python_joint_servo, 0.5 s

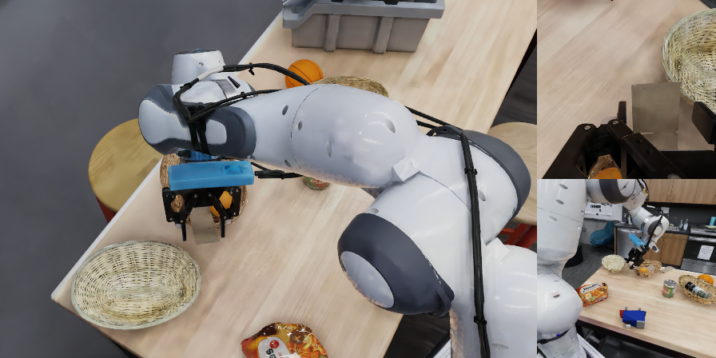R joints -8 22 6 -104 22 100 21, 529 69 78, -40 41 -82, 57 81 14, 67. Camera 148 269 997, 36 -35 -87, -70 -72 0
arm.servo_j([-0.143, 0.391, 0.096, -1.810, 0.392, 1.745, 0.358])
arm.gripper.move(0.067)

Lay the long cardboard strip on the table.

arm.servo_j([-0.126, 0.356, 0.082, -1.861, 0.392, 1.782, 0.328])
arm.gripper.move(0.002)
